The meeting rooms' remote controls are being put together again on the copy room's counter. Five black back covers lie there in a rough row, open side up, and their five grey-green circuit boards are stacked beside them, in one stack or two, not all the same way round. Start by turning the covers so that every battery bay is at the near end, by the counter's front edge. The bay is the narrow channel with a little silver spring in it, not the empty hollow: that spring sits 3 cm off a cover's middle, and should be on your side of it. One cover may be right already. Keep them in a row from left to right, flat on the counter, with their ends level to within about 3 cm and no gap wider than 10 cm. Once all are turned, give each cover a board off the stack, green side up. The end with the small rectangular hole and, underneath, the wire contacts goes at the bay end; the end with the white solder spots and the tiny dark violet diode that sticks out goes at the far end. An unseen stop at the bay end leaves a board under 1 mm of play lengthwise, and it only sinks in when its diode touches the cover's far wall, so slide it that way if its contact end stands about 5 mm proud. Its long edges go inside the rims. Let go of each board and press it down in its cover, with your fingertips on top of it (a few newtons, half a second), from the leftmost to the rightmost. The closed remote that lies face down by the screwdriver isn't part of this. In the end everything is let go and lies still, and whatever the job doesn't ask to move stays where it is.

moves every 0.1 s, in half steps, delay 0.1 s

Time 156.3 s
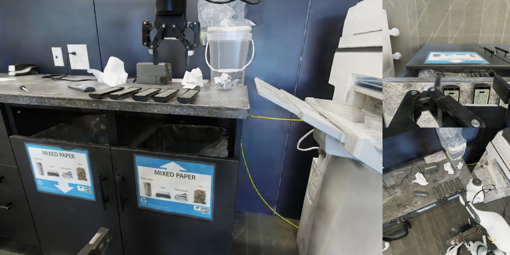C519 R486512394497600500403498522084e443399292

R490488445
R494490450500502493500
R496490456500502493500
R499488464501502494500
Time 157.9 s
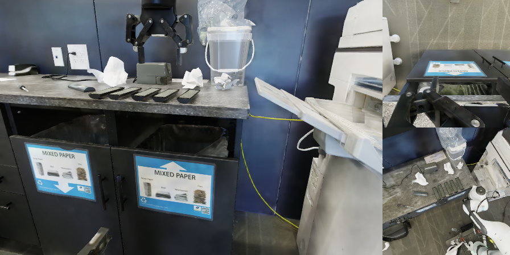C519 R481511380498600500402498522088e441393279

R504494499
R502496499
hold
hold
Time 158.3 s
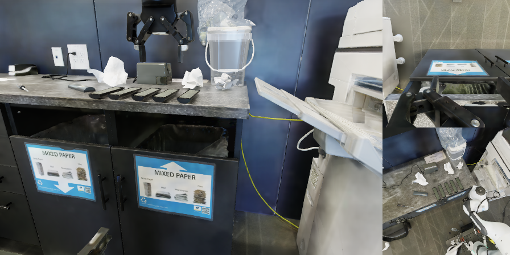C519 R482510380500600500403500523088e441393278

hold
hold
hold
hold
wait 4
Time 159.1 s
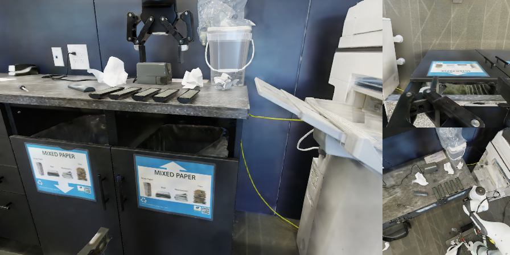C519 R482510379500600499403500523088e441393278

hold
hold
hold
hold
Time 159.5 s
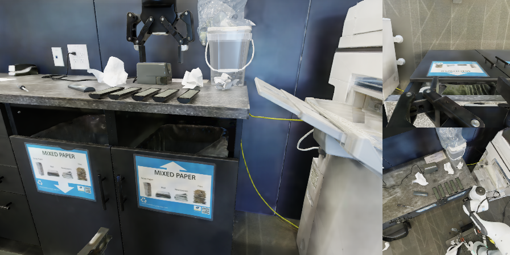C519 R482510379500600499403500523088e441393278

hold
hold
hold
hold
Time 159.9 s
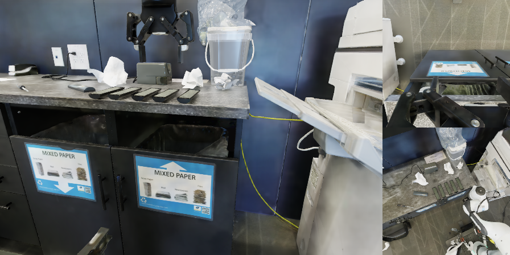C519 R482510379500600499403500523088e441393278

done
